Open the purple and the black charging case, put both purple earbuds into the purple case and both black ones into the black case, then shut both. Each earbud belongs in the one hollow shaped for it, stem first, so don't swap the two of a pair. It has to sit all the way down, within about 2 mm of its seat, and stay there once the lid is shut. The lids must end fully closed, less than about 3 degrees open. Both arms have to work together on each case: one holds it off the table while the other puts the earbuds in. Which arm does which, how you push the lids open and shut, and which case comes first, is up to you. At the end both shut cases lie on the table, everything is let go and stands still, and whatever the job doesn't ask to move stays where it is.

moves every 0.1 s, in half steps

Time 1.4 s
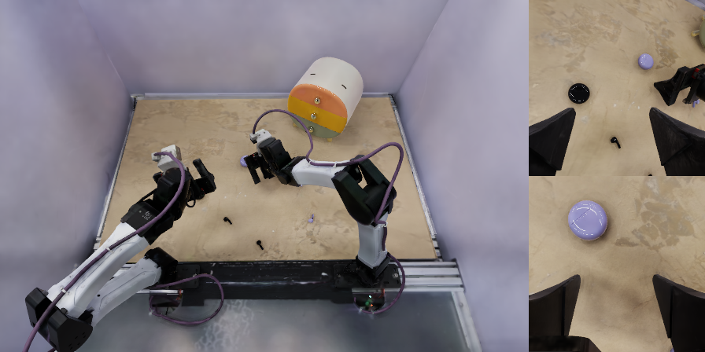C561 R499728388464568564585497552090 L450693356504549587593466515091

L496522513493502508500
L490544525487502518500
L479582542477506530492
L471608553471508540492
L462622553468512539491
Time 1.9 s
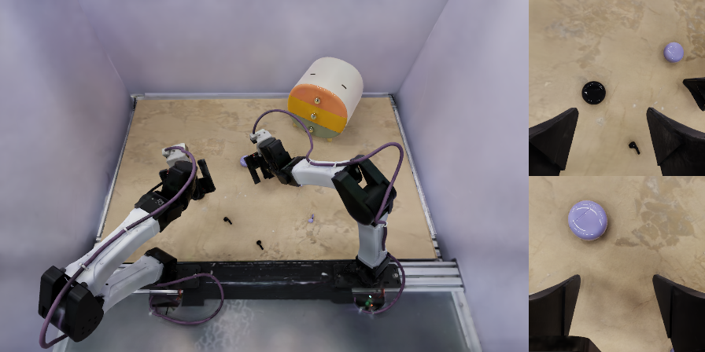C561 R499728388464568564585497552090 L447704360497561580596480518084

L462620549471516535500
L474596541486516521494
L485582532496514513500
L498554526505512506500
L504530525510508502500
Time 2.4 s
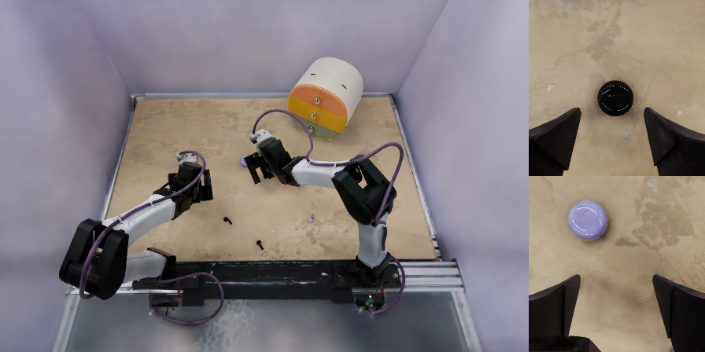C561 R499728388464568564585497552090 L441729363491574566599500513077

L505506527512504498500
L503494523512502498500
L500492518510500497500
L497496513506500499500
L496498509
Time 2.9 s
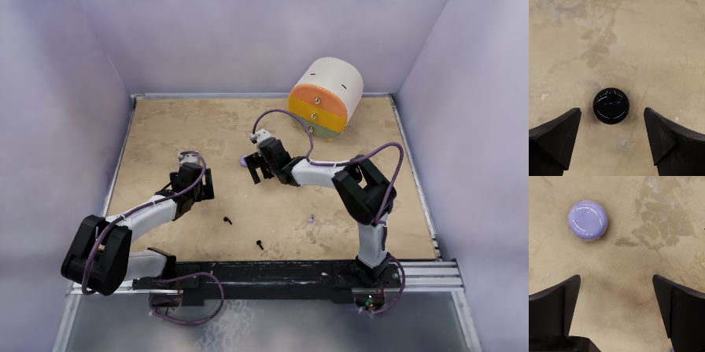C561 R499728388464568564585497552090 L441729365493572569599499512077

L496498509
L496500506
L497500504
hold
hold
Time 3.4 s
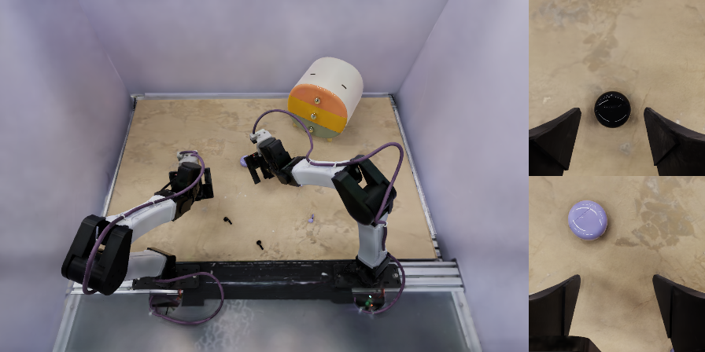C561 R499728388464568564585497552090 L441729366493571570599499512077

hold
hold
L500510500
L501518502500498500500
L498528501500496500492
L497530504500496500492
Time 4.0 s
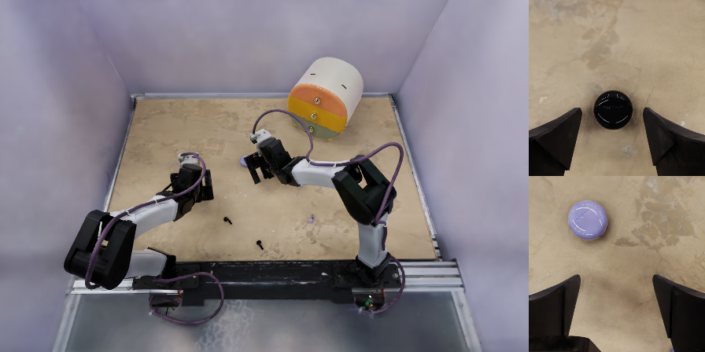C561 R499728388464568564585497552090 L441732366492572569599499512075

L498520505504496498493
L500510509506496499500
L500500509506496499500
L500494509506496499500
L499496507
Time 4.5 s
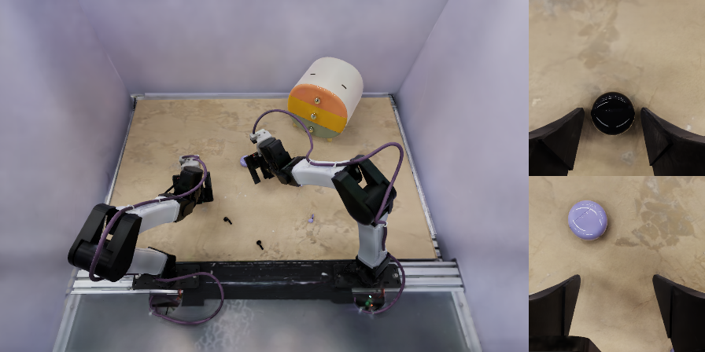C561 R499728388464568564585497552090 L441735366492571570599499512069

L498496505
L497496504
L496498502
hold
hold
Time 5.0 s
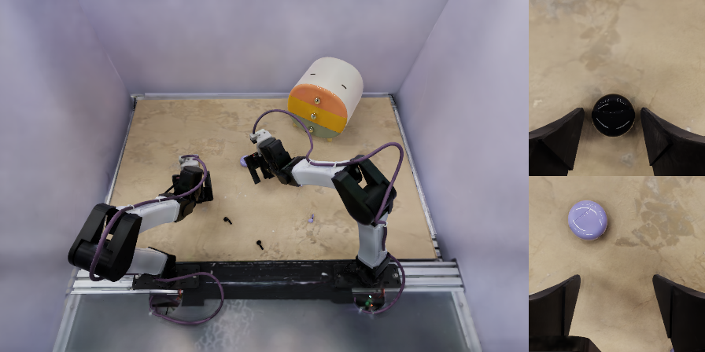C561 R499728388464568564585497552090 L440735367491571570599499513069

hold
hold
L501502497
L502506495
L502510495
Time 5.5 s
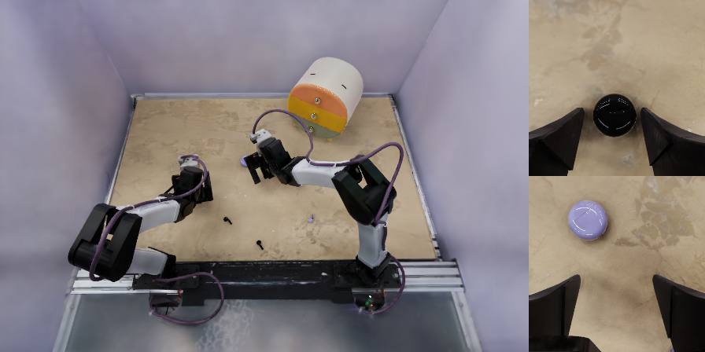C561 R499728388464568564585497552090 L440735367491570570599499514069

L503510496
L502510499
L503512496
L500500500500500500500
L500500500
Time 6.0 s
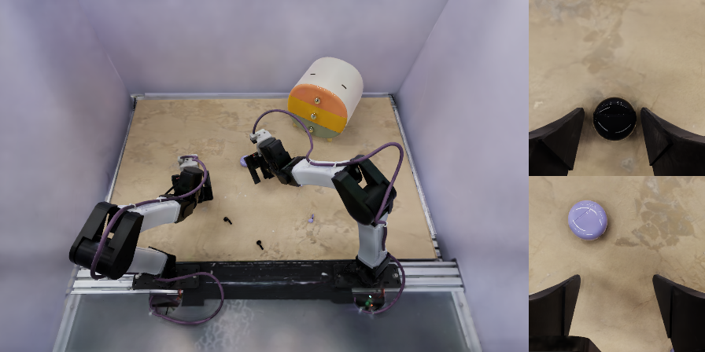C561 R499728388464568564585497552090 L440735368490569572599499515069

hold
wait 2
L502498499
L502498499500500500460
L502498499500500500460
L502498499500500500460
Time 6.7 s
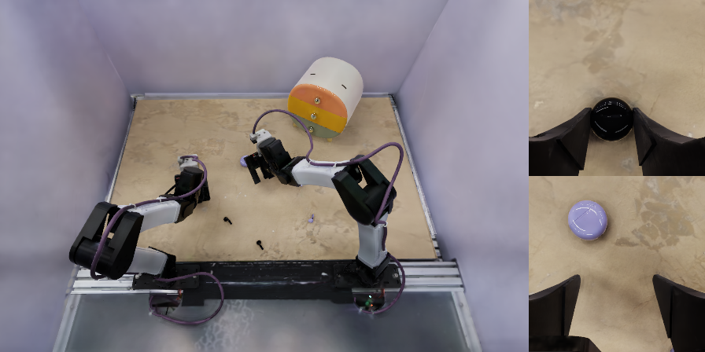C561 R499728388464568564585497552090 L440735367490569572599499515049

L502498499500500500460
L502498499500500500460
L502498499500500500460
hold
hold
hold
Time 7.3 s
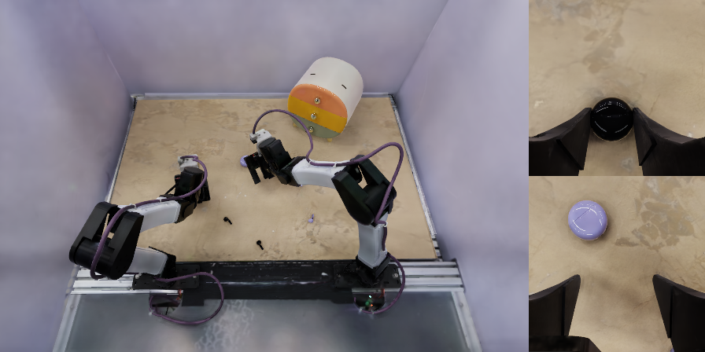C561 R499728388464568564585497552090 L440735367489569572599499516049

hold
R499472498500498500489 L501472502
R497444495500494500489 L502446504
R486396478502474504481 L542412516512518485490
R472342467507456510488 L586388532526532467490
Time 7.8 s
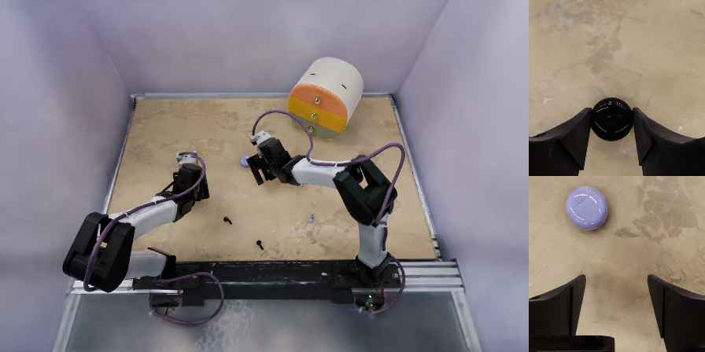C561 R500727385464572559583496555073 L442728368493568573599496513049

R462298452515438517481 L631394527535554455490
R461282441520430521488 L659406521539568449490
R471298423521424519481 L673406508544576450490
R484322407519422515488 L678398496550580449490
R492340394520422512481 L671388470555582454490
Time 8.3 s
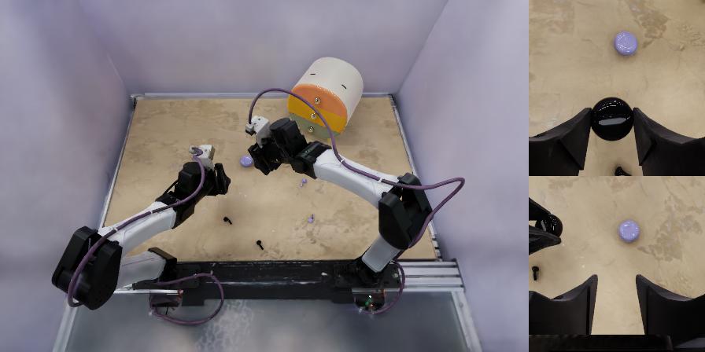C561 R495694375437562547557497582046 L468713368537549579592470475049

R499342386521422514488 L664376456560582455490
R507344377523422518481 L651366436563582456490
R514344369523422519488 L641362420566582457490
R524364355515418520481 L624362400567580459490
R533382346507414519488 L611360384567578459490
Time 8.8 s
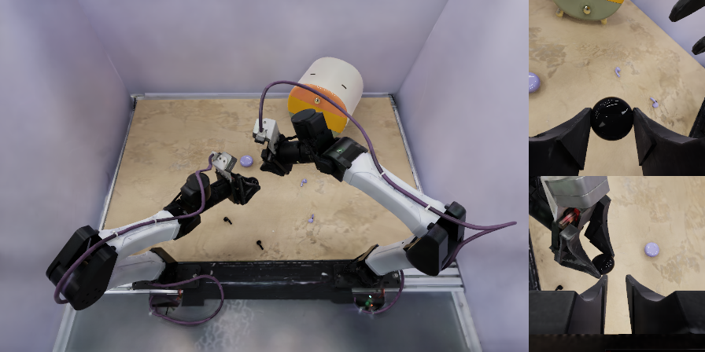C561 R498669354417551521519491598019 L495696354579516559561465429049

R531438360492422515484 L584372384563570461490
R525486374480432510491 L564384393558560464490
R513518408480452506489 L538410417548544471490
R506530434487468505500 L523430436540534477490
R503520458493482504500 L510450459529522483490
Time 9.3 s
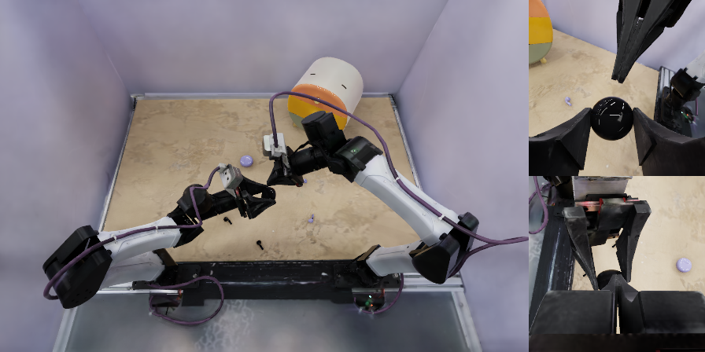C561 R501668340413549493491499600000 L506683339594493535532475409049

R501502470496488506500 L503464476523514488490
R498480479503490510500 L499476485518508491490
R500476482504490512500 L498482488516506492490
R500476482504492512500 L498482488514506493490
R500476482503492510500 L499484489514504493490
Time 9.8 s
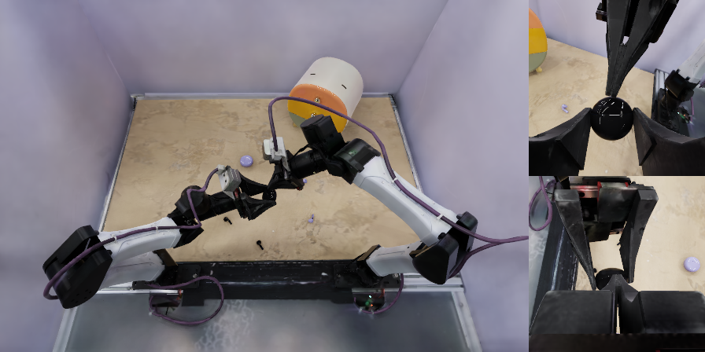C561 R502670338414550490489501599000 L506680337595488530527479406049

R499480485505492509500 L498486492513504495490
R496484493504494507500 L499486494511502495490
R497494499 L499490498505502497490
R496498502 L498496501
hold
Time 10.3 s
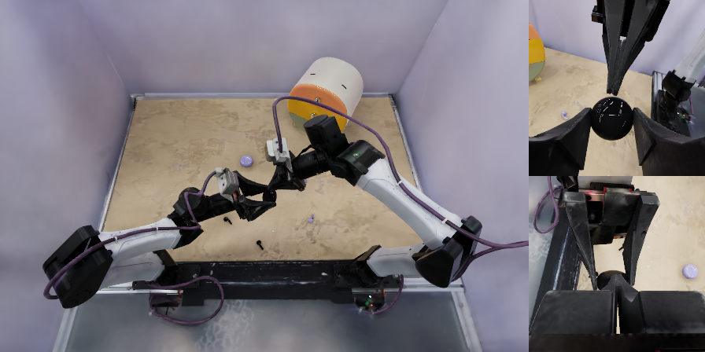C561 R502668336412546488486499599000 L506678336595484527525483405049

hold
R499502503
R499502503
R499504503
R499504503
R499504503
R501504502
R501504502
R501504502
R501504502
R501504502
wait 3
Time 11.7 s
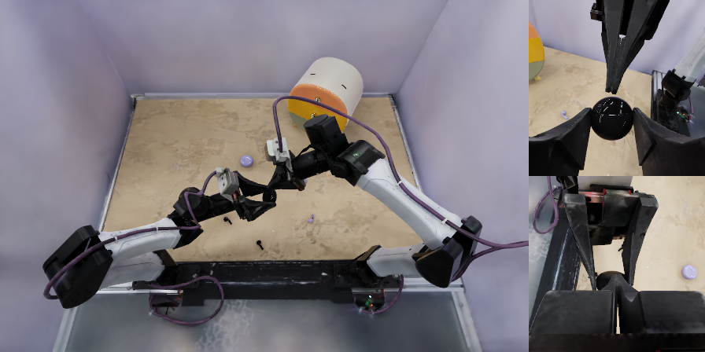C561 R501668336412546488486499599000 L506678336595485527524483405049

hold
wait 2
R487520496
R474536489500504500500
R476544488
R481536489
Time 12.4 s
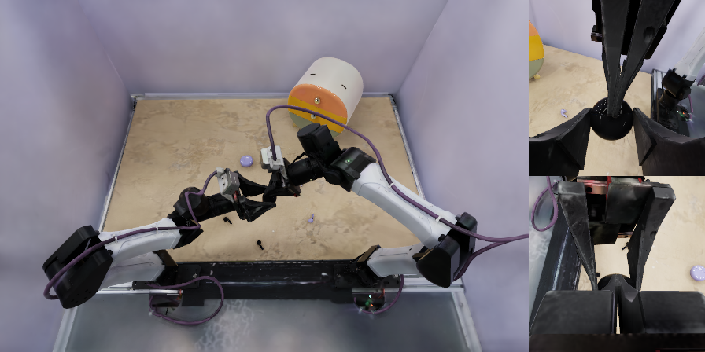C561 R499675334413547486485500599000 L506679335595486527524482405049

R496512500505504504500 L500494500
R506506504504506503500 L500488500
R512500501 L502484499506500495490
R516500501 L502484499506500495490
R518498500 L500484500506500495490
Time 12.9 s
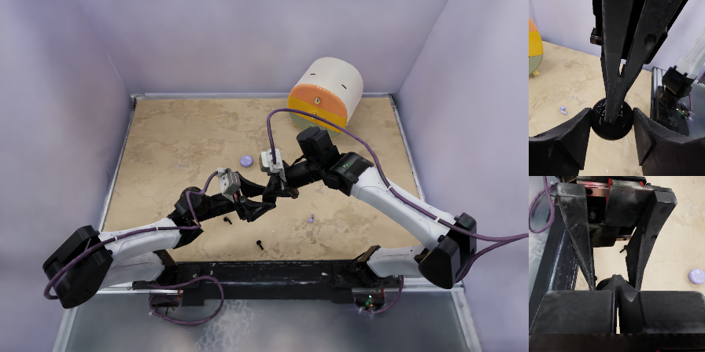C561 R498676335412545488485498599000 L506680336595488527525482405049

R522500500 L502486499504500495490
R525502501 L502488499504500495490
R528504501 L502490499
R529508499497502495500 L502492499
R528512497497500495500 L500494500
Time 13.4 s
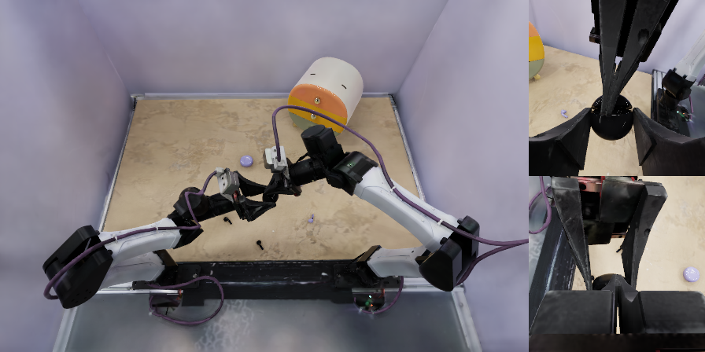C561 R500674336411544490487496599000 L506679336595486527524483405049

R528514493495500494500
R528516490495498494500
R529518487494500492500
R528518485494498492500
R526512484495498494500 L500506500
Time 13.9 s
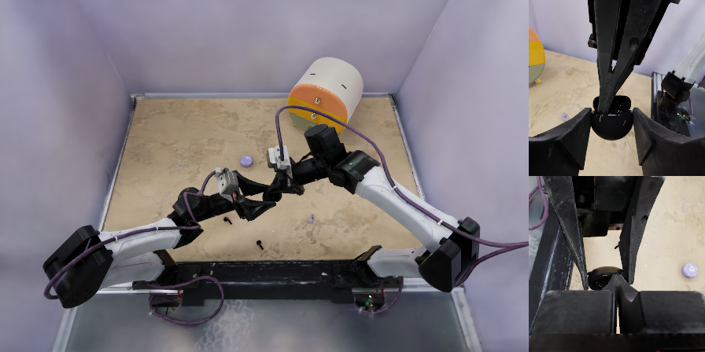C561 R502675337411545490487496599000 L506677336595483527524484404049

R526510484495498496500 L500508500
R528508485493500495500 L500508500
R529508487493500495500 L500508500
R528506488492500493500 L500508500
R527504486492500493500 L500508500
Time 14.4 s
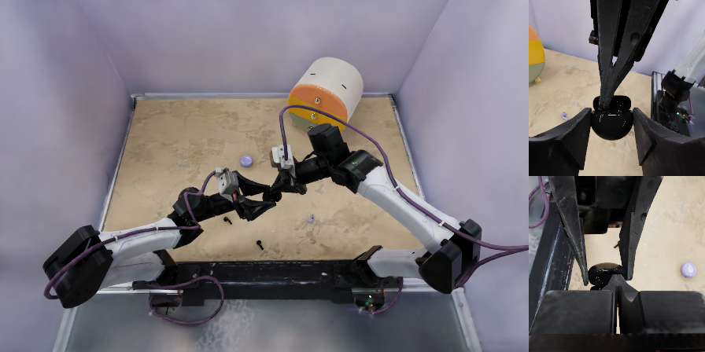C561 R503675338411544490487495599000 L506678336595484527524484404049

R526496489492500493500 L500506500
R527488491495500494500
R526472493495500494500
R521460496495500496500
R511452495
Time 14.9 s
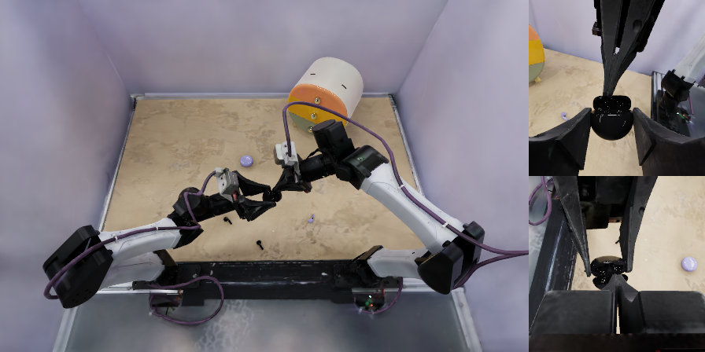C561 R506672338412546490488497599000 L506678336595484527524484404049

R500452496 L500504500
R499470494 L500506500
R501484493 L500506500
R503492492 L500506500
R504492494 L500506500
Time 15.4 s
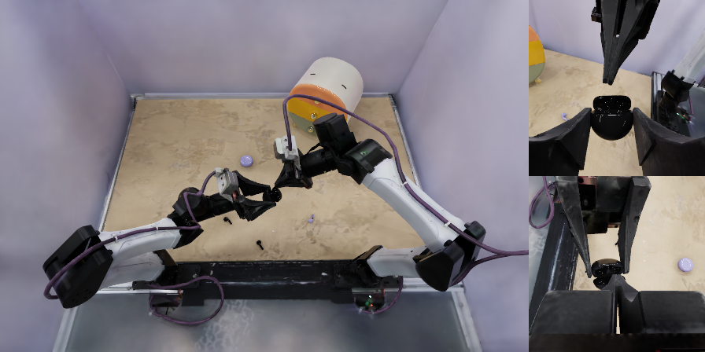C561 R506668338412546490488498599000 L506677336595484527524484404049

R502490495 L500506500
R502490495 L500506500
R500490496 L500506500
R500494496 L501506502
R499496498 L501504502
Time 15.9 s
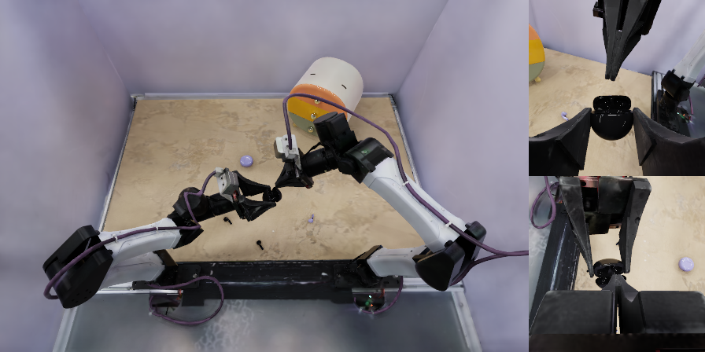C561 R507667338412546490488499599000 L506678336595484527524483404049

hold
hold
hold
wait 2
R508474503500500500500 L498496526500490500490
R517450507499500498500 L496492554500480500490
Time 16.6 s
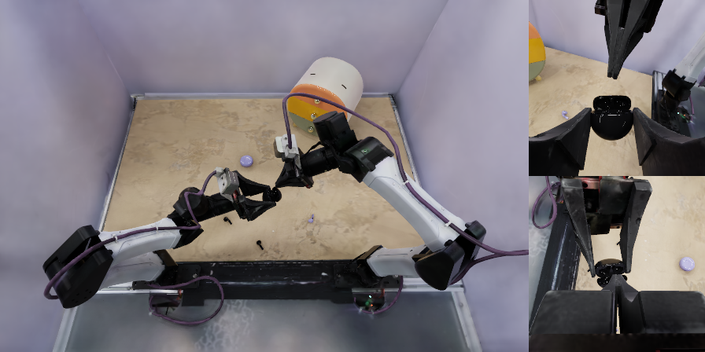C561 R507665338412547489487499599000 L506678336595485528526483405049

R534480478492518475500 L490486598501466502490
R548528444483534450500 L483478637503452501490
R562588423475554430514 L472470659507444501490
R571610419478568422508 L462472661507442501490
R554630452479584421512 L451476658508442503490
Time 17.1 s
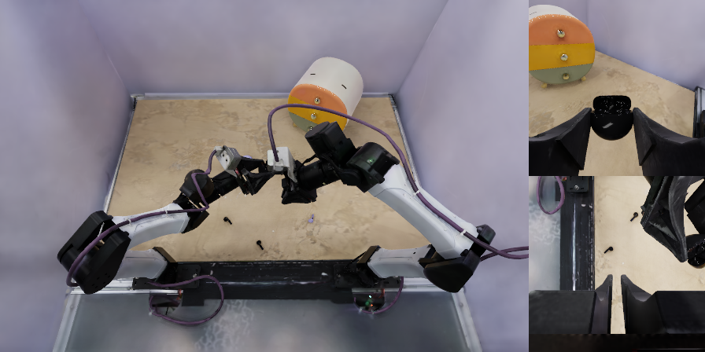C561 R510668328423564494498507600011 L503677358585487551549483414049

R529642483482598422500 L443478655506442504490
R486652507482598430512 L434482651507442505490
R454662519483596437509 L426484648505442506490
R435662522488588450514 L417490644505442506490
R423654517494582463508 L408492640505442506490
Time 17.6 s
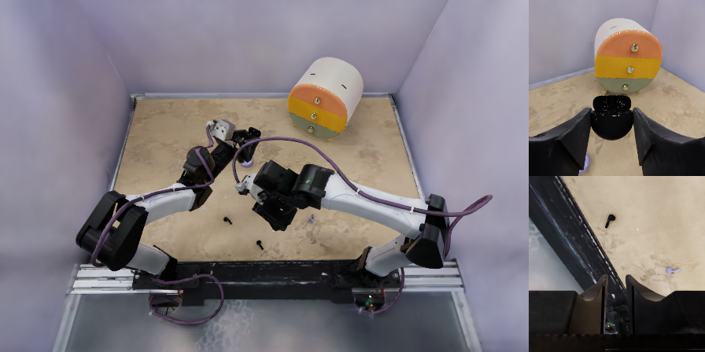C561 R506695322462592507544512589023 L492676386562489578576486437049

R427646506501574472513 L413494619505450506490
R429646498508568476508 L422492601505456504490
R448634500511554483508 L440488571505468504490
R464620505513542491500 L457486552505476502490
R482586514515530499500 L474488532505486502490
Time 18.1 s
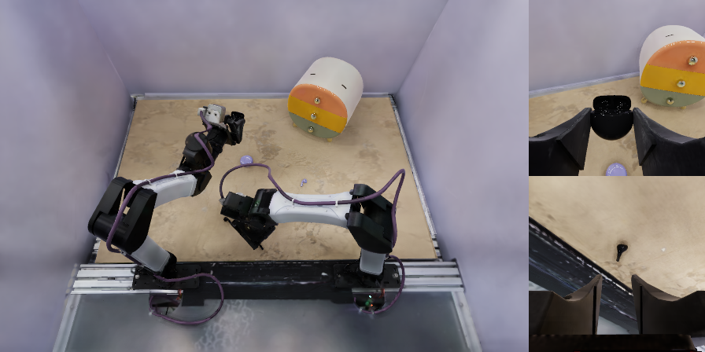C561 R494725318484598511571504571037 L478678404539490591591489460049

R491560518515522503500 L485490519505492502490
R496536518515514503500 L491486514505496502490
R499522516513510500500 L494482510504498500490
R505516513512508498500 L494482510506498499490
R508514512512508496500 L496482509506498499490
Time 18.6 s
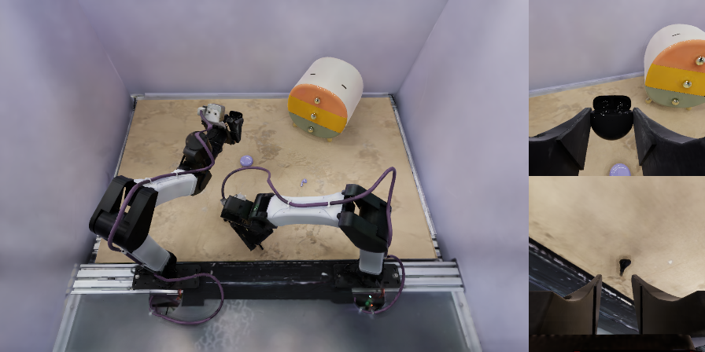C561 R492729319482597513574505567037 L477678405537491592592489462049

R510514511512508496500 L496482509
R513514511511506495500 L498488505
R512512510511506495500 L500492504
R508508507509504495500 L501496502
R505504504505502497500 L500496500
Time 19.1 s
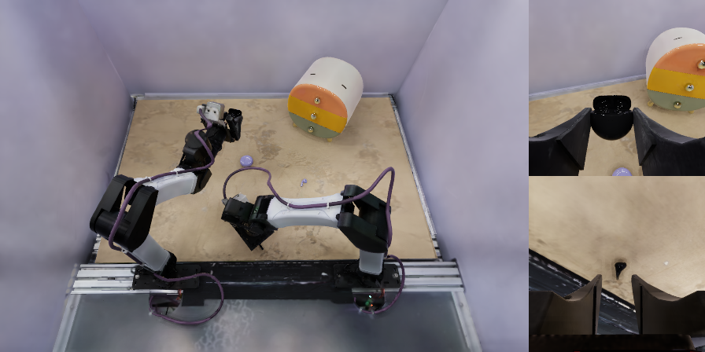C561 R493730320483597517576501565037 L476677406537490592592490462049

R504502503 L500494500
L500494500
hold
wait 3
R503510501
R502518504
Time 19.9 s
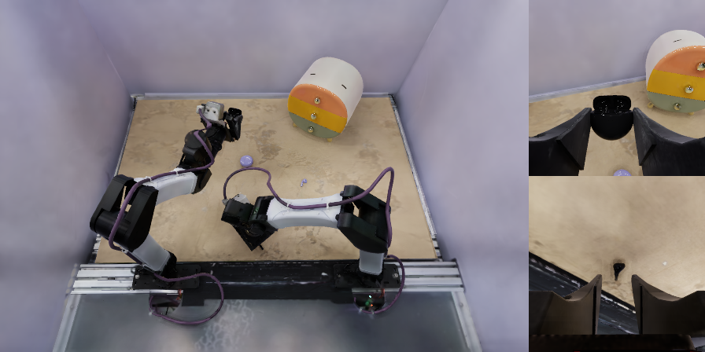C561 R494731320484597519576500565037 L476676407537488592592490462049

R503526505
R501530506
R499524507499498503496
R496516506
R494506505
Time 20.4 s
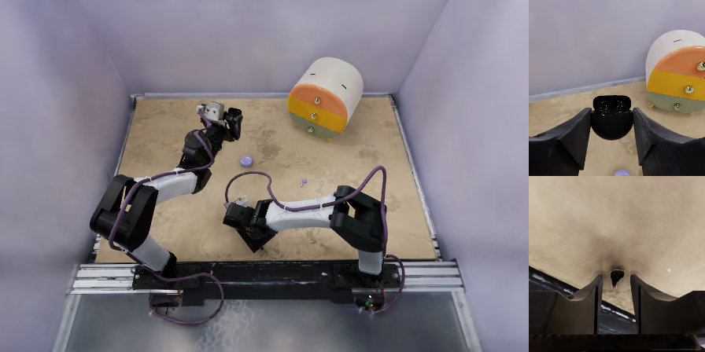C561 R495736320485597519576499565034 L476676407537488592592490462049

R492500506
R496500505
R498500505
R500500504
hold
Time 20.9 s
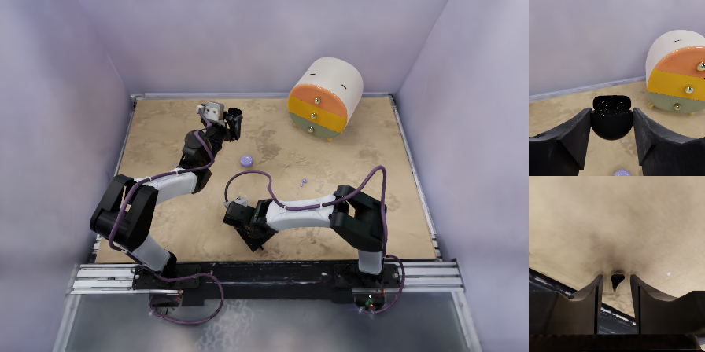C561 R494736321484597519576500565034 L476676407537488592592490462049

hold
hold
hold
hold
R500502500
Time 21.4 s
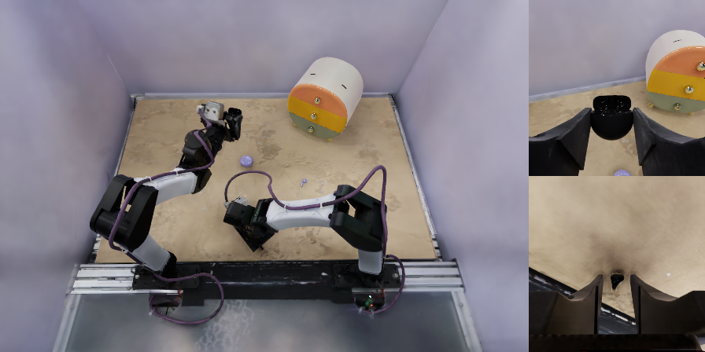C561 R494736321484597518575500566034 L476676407537488592592490462049

R502506499
R503508501
R503512501
R500500500
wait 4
R500498500
R500498500500500500467
R500498500500500500467
R500498500500500500479
R500498500500500500486
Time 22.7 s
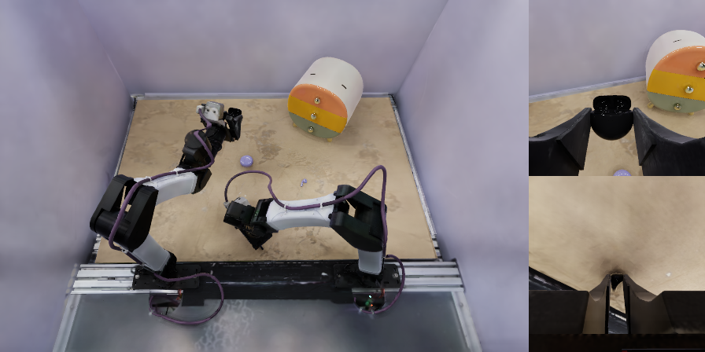C561 R494736321484597518575500566015 L476676407537488592592490462049

R500498500500500500486
R500498500500500500486
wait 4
R498468501
R498438501
R496386506505504504490
R491338514508506512490
R498302519515510520490
R512288523520512521490
